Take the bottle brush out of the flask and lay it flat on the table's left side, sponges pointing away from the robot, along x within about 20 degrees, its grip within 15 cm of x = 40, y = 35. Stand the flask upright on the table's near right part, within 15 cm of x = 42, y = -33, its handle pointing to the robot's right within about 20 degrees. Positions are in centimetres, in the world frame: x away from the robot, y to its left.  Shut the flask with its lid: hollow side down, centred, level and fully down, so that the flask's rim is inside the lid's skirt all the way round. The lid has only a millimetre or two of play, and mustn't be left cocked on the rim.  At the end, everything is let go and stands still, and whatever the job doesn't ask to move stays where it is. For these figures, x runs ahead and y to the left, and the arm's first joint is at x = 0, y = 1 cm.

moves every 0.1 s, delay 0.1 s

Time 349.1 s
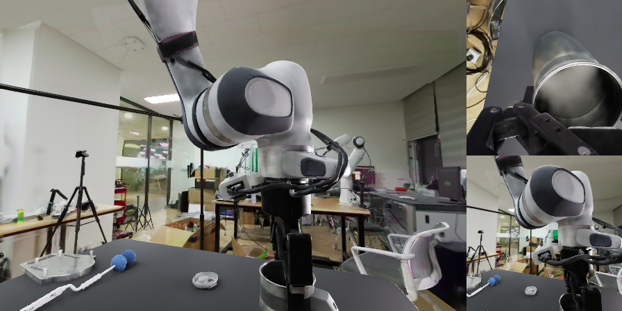C495 R521547327500600500503499600081e445405282

R499502500499500500507
hold
R499498500
R500495501
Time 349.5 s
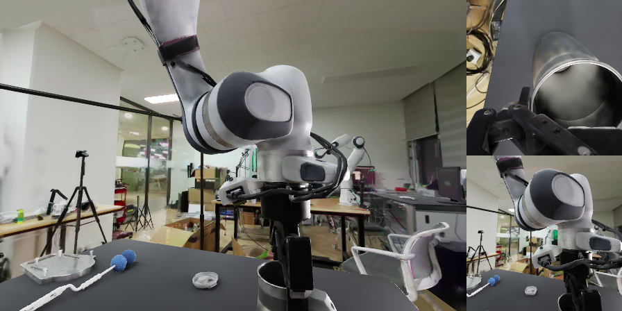C495 R521549327500600500503500600088e446405283

R501494500
R501494500
R501495500
R500495499
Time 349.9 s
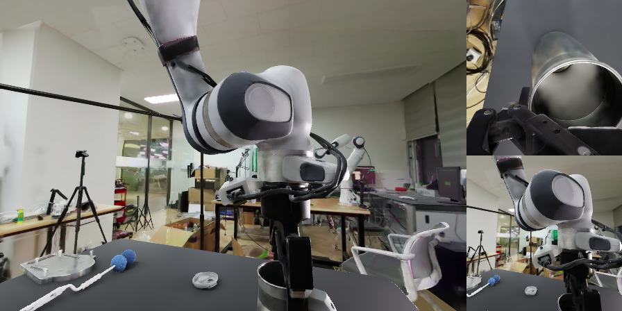C495 R521549327500600500503500600088e446405283

R499496499
R498493499
R497490498
R497478498
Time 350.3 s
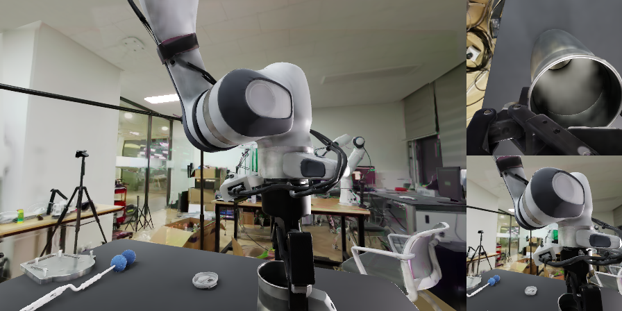C495 R522547327501600500503500600088e445405282

R497467498
R496457501500501502500
R495452504501501503500
R486461526504506512500
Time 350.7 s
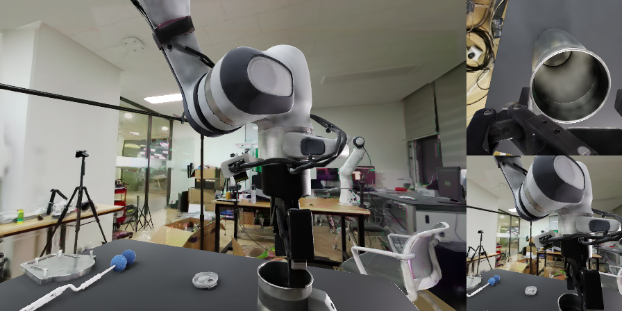C495 R522537328500600500503500600088e440403279

R477472547507511520500
R472487568510515526500
R472499579512516528500
R475516581511515529500
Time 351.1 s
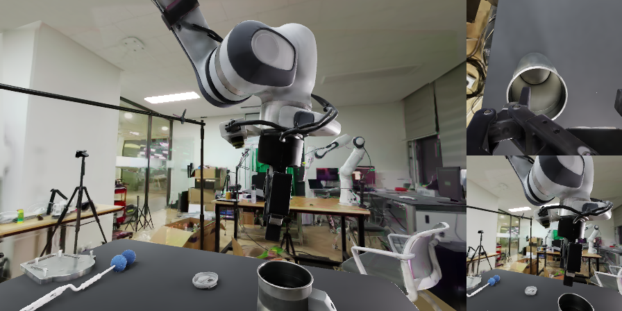C495 R513527341481598510516492598088e440403279

R478529579511515529500
R481541576510514528500
R482548574510514527500
R482554573509514526500
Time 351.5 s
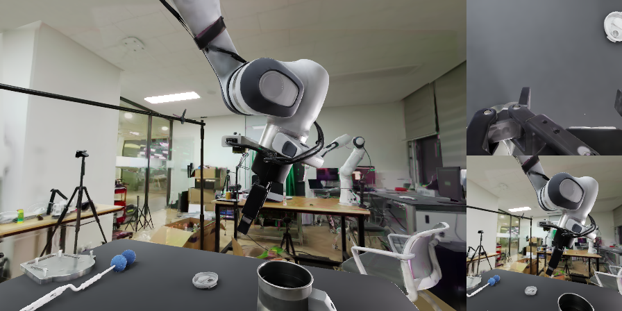C495 R506533360461589523530489595088e448408288

R483556572509514525500
R484558571510514525500
R485558570510514525500
R485558570511515525500
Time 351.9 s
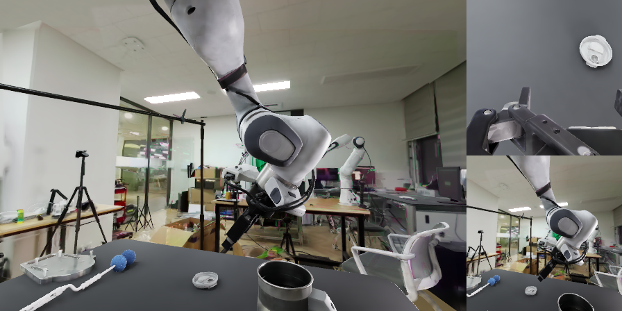C495 R497550381445575536545490589088e462422300

R486558570511515525500
R486559570511515525500
R487559569512515525500
R489561562511514523500
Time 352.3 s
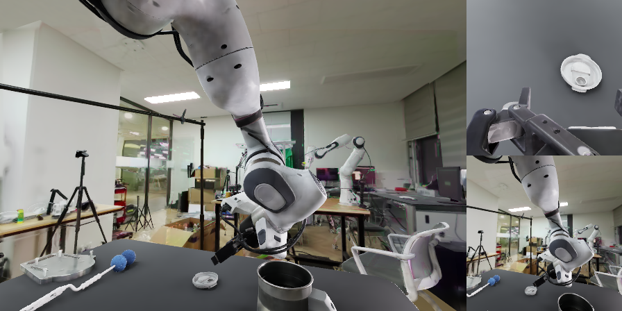C495 R490566399436559549557494582088e473440308

R491562555511513521500
R495558542509511517500
R497552532508510515500
R502539523507509511500
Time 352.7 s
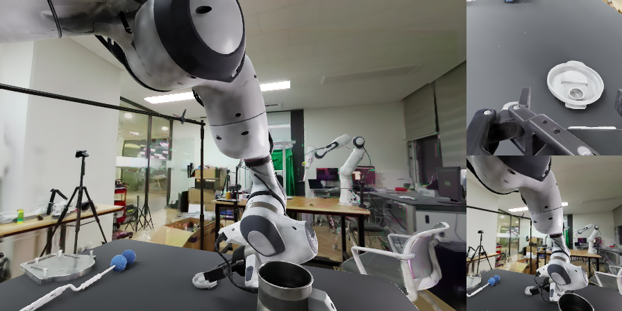C495 R485581410432547556563499577088e479458313

R504527517507508509500
R507514513506506506500
R507505510506505505500
R507501508505505504500
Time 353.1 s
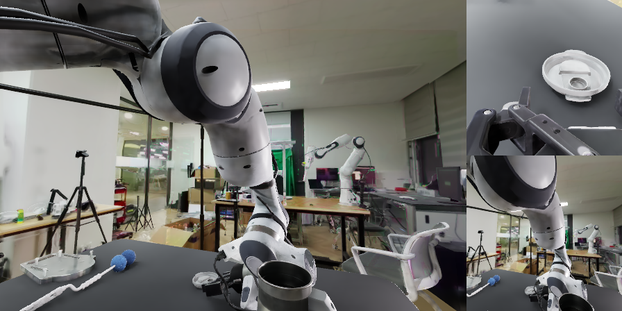C495 R484590413431542559566501575088e482469315

R506500507504505503500
R504500505504505503500
R504501505504505503500
R503503503503504503500
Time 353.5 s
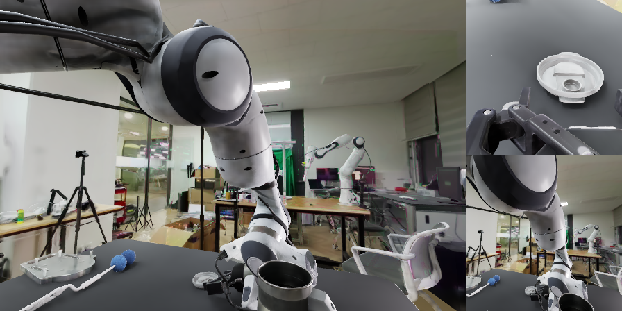C495 R485589414432540561567501574088e482470314

R503504501502502502500
R501503501
hold
R499498502
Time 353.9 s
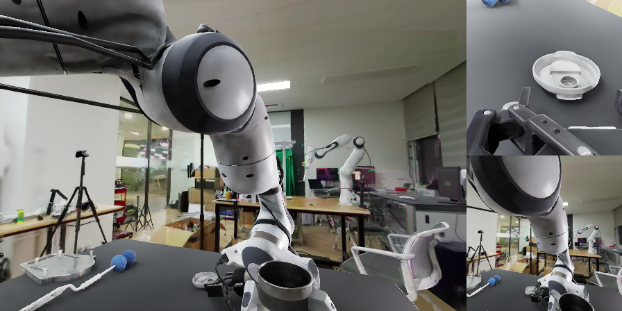C495 R486591415433537564569501572088e483473313

R499498501
hold
hold
R499500498
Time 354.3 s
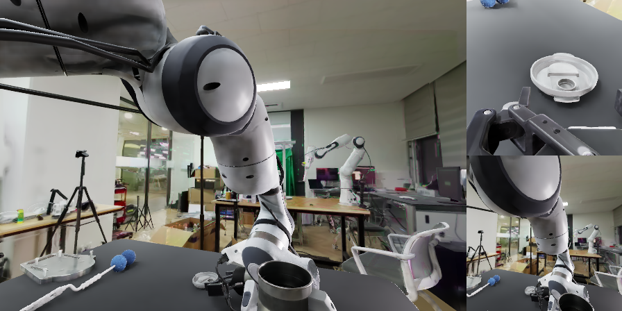C495 R486590415433537564569500572088e483473313

R499500498
R499500498
R499500498
R499500498
R499500498
R499500498
R499500498
R499500498
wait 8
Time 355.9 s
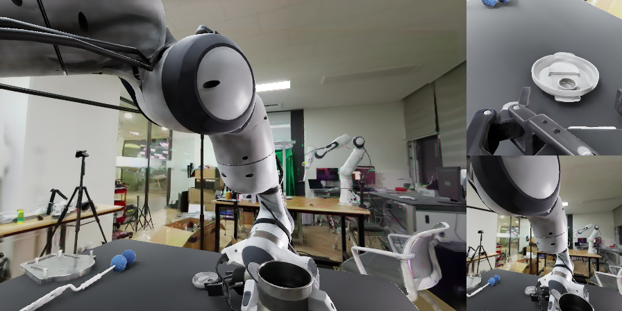C495 R486590415433537564569500573088e483473314

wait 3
R495504505
R491507509
R489508511
R489509513
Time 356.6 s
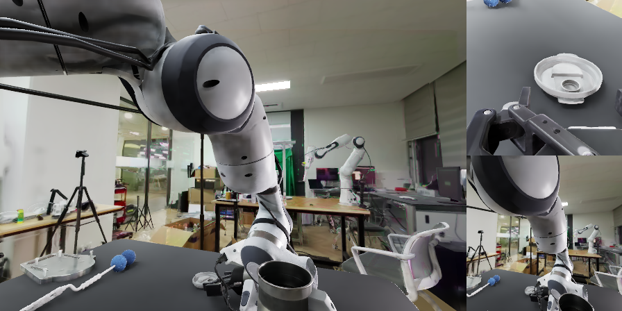C495 R484590415432537563568501573088e482472314

R491510514
R494512514
R496512514500504500500
R498512515500504500500
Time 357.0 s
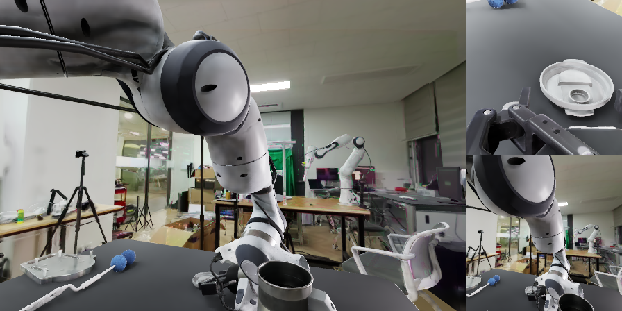C495 R480591417430538561566501575088e481473316

R498512516501504500500
R498511517501504500500
R500510516501504500500
R503510515501505500500
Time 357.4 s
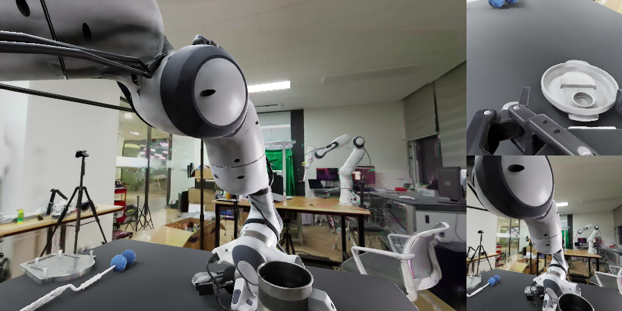C495 R478592418430538561566501575088e481473316

R505509514501505500500
R506509513501505500500
R506509512501504499500
R506509512501504499500
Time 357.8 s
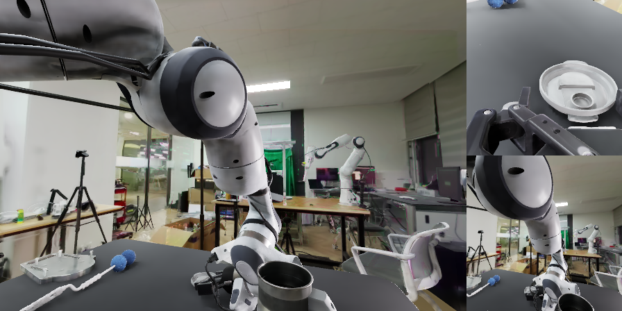C495 R478592419431538561567501575088e480474317

R505507510501503500500
R503505507
R503503504
R502501502
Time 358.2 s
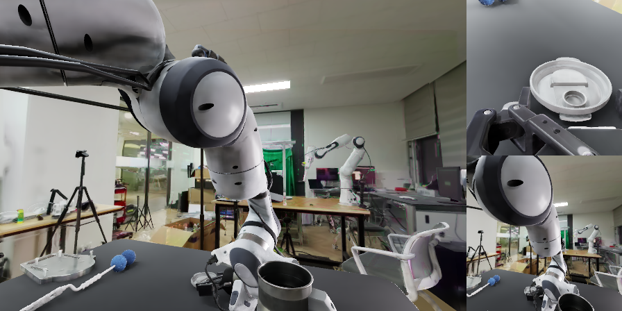C495 R478594421433538564569501573088e480476317

hold
R501498500
R500498499
R499498499
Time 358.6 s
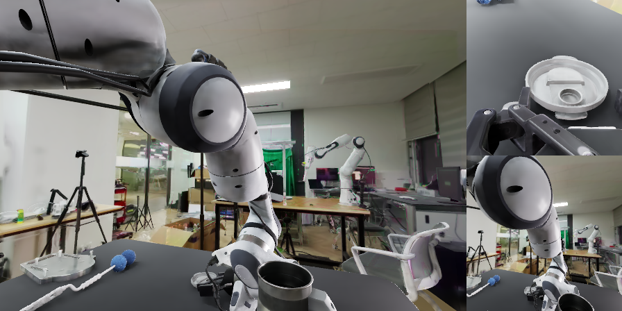C495 R479594422433537564569500572088e480477317

R499499498
R499499498
R499499498
R499499498
R499499498
R499499498
R499499498
R499499498
R499499498
R499499498
R499499498
R496498497
R494497497
R494496497
R496496498
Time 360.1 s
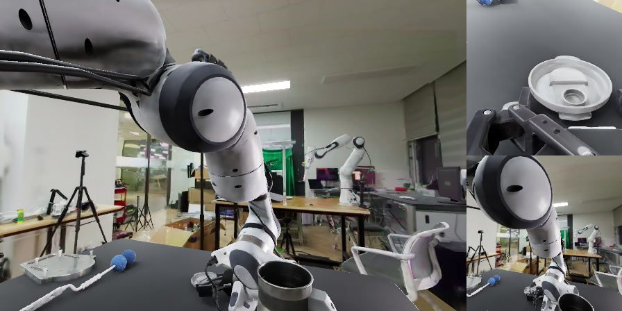C495 R478595421432537564569501572088e480477317

R499496499
R500496499
R501497499
R501498500
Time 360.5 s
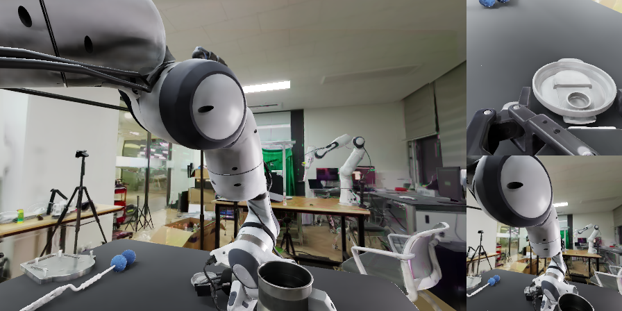C495 R477594421432537563569502573088e480476317

hold
hold
hold
hold
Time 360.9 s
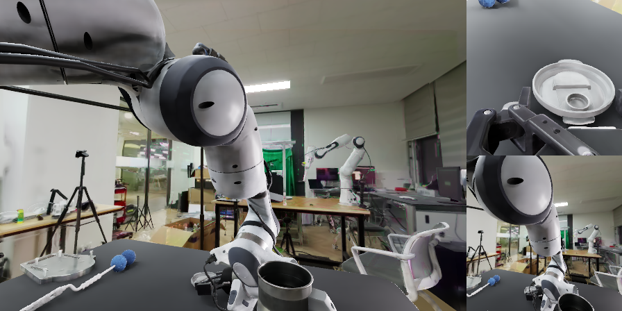C495 R477593421432538563569502573088e480475317

hold
hold
hold
R500500500500500500460
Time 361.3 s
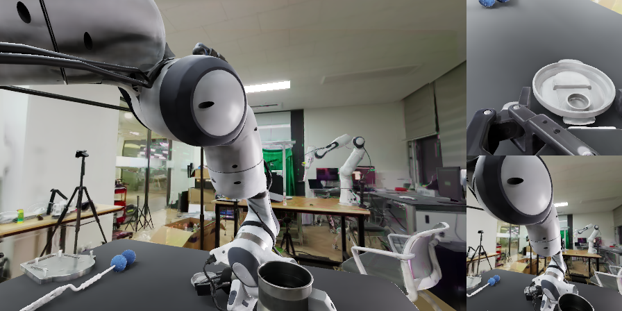C495 R477593421433537564569501573088e480475317

R500500500500500500460
R500500500500500500460
R500500500500500500460
R500500500500500500460
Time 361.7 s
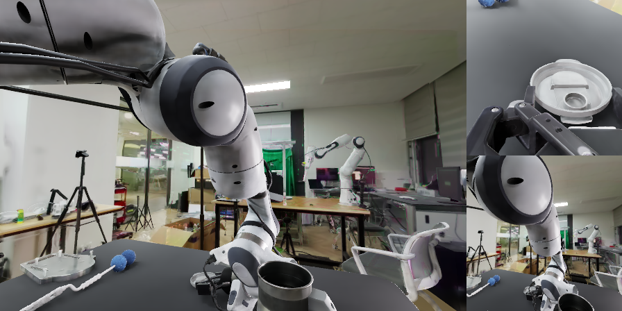C495 R477593421433537564569501573079e480475317

R500500500500500500460
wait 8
R500491499
R501482499
R504462492490501493490
R506444486481501486490
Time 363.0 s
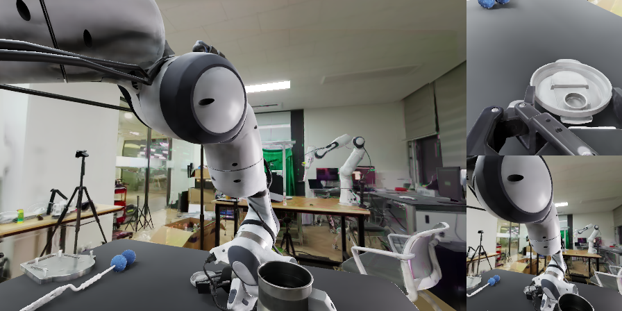C495 R478592421433538564569500572079e480472317

R508433476472501480490
R507429468465500476490
R507433459461500474490
R508438454460501474490
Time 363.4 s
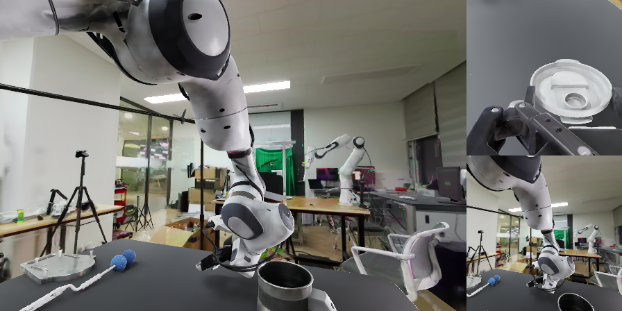C495 R483576417443563553570504571079e471449317

R510445450461502474490
R513450447462503474490
R517453446463504474490
R519454445463504473490
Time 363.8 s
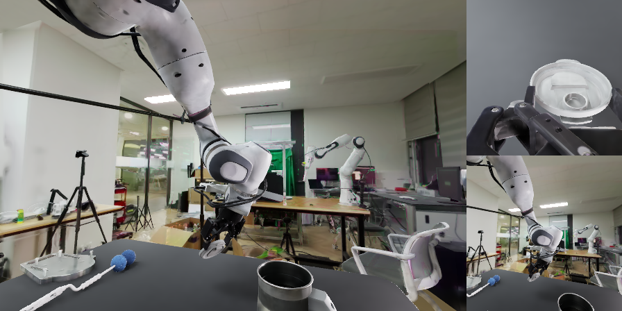C495 R487559404464590523572511568079e452427316

R519455444463504474490
R520455443463504474490
R523457443464504474490
R525458443464504473490
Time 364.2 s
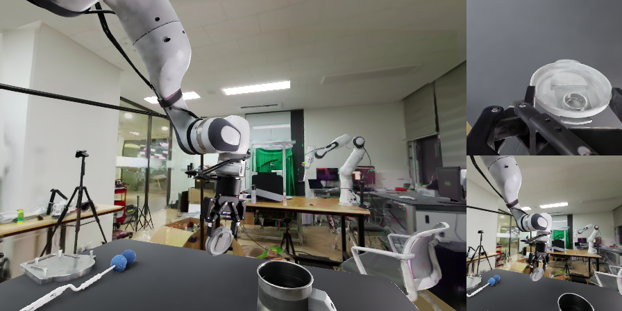C495 R494545385492598484578516561079e438418313

R528459444464503472490
R530458446464503471490
R532459449464503470490
R534460452464502470490
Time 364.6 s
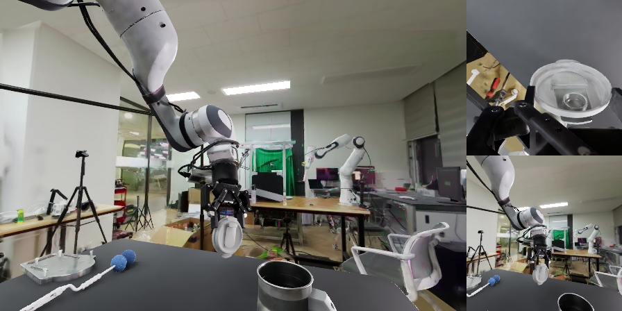C495 R499536368511588455582518555079e432417313

R535464455464502469490
R536468457463501468490
R536474460463500467490
R535479463463500467490
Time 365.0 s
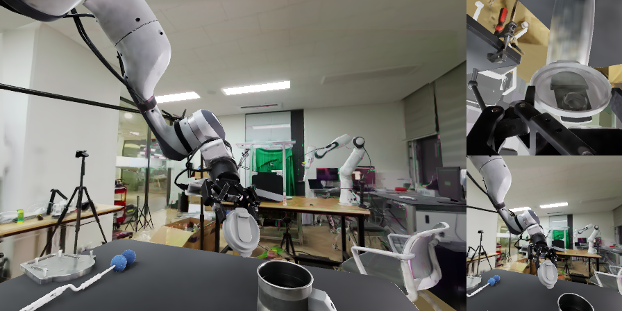C495 R507527347531558424587515547079e428421319

R535487464463499467490
R536493465463499467490
R534501470467498470490
R532507475471497473490
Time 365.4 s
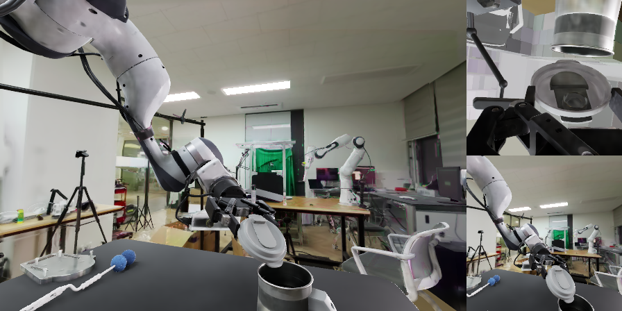C495 R513527333538525411590510542079e426430328

R526507488480496479490
R521504499487496484490
R516497511493496488490
R512490518497496491490
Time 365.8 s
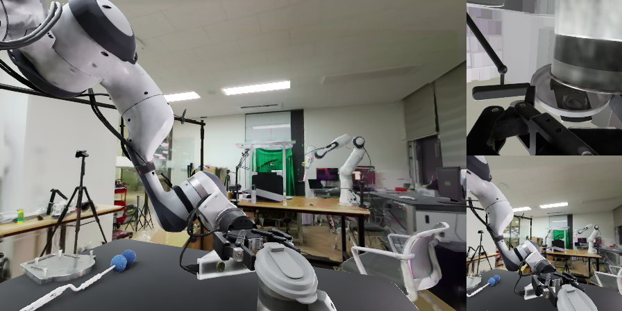C495 R519534322540502408592505540079e426444336

R510486521498496492490
R509486520498496493490
R508487519498496493490
R507488517498496494490
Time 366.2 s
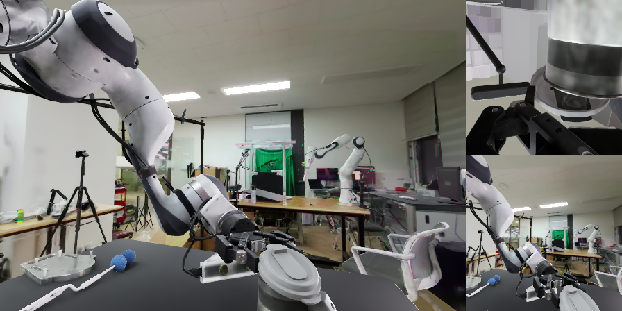C495 R520533323540500409591503540079e427446337

R506491515498496495490
R503495510499497496490
R501499505499498498490
hold
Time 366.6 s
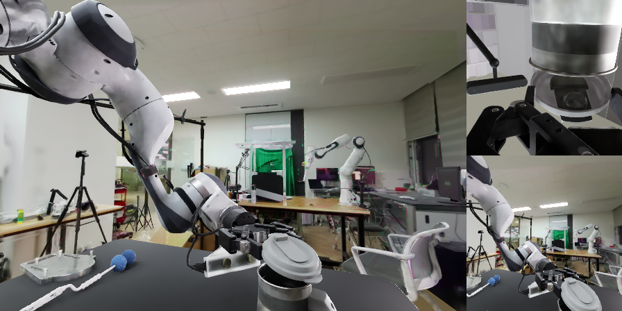C495 R521530326543497410590500543079e426446337

hold
hold
hold
hold
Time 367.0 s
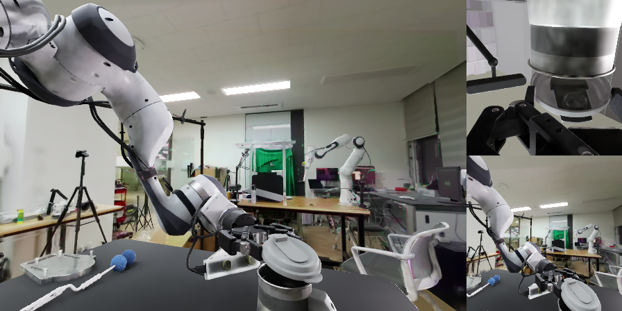C495 R521531327544496410590500544079e426447338

hold
R499504499
R498508498
R498511498
R499513497
R500512497
R500511497
R501511498
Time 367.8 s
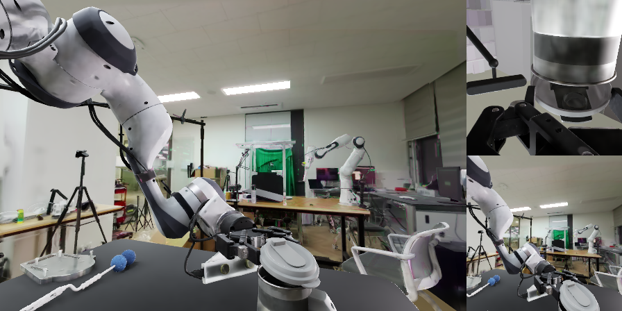C495 R521533327544495410590500544079e426448338

R501510500503501500490
R500509501503502501490
R499509503503502501490
R499508503503502501490
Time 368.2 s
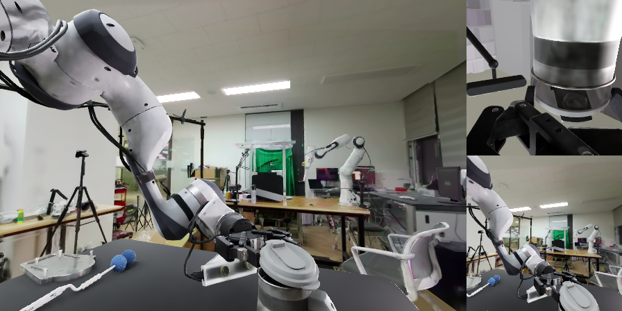C495 R520533327545495411589500545079e426449339

R498508503502502501490
R497508502502502501490
R497508501502503501490
R497507499502503501490
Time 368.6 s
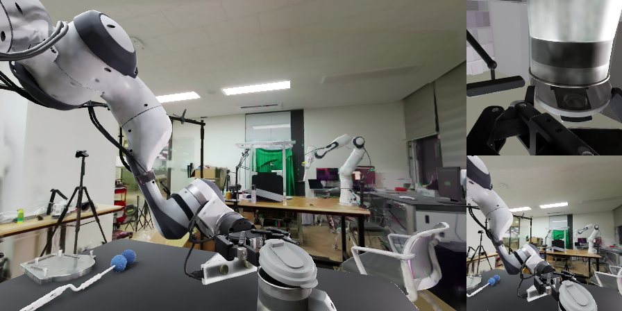C495 R520534329545496411589499546079e426449339

R498507498501503501490
R497507497501503501490
R497506497501503501490
R498505498501503501490
